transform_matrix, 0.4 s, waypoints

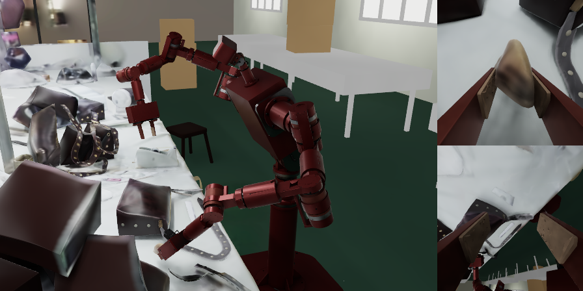R 589 -224 253, -13 26 -96, -89 -46 0, 54. L 639 415 56, 41 -55 -72, -80 -60 1, 32. Base. Head -22 60. Camera 827 1572 853, -29 -89 -34, -95 30 0
right matrix: 0.438 -0.890 -0.129 0.589 -0.851 -0.457 0.259 -0.224 -0.289 -0.004 -0.957 0.253; gripper: 0.054
left matrix: 0.439 -0.799 0.411 0.639 -0.576 -0.601 -0.554 0.415 0.689 0.007 -0.724 0.056; gripper: 0.032
base: 0.000 0.000 0.000
head: -0.383 1.048

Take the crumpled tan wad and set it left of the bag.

right gripper: 0.055
left matrix: 0.432 -0.798 0.419 0.642 -0.577 -0.602 -0.552 0.417 0.693 -0.003 -0.721 0.044; gripper: 0.013
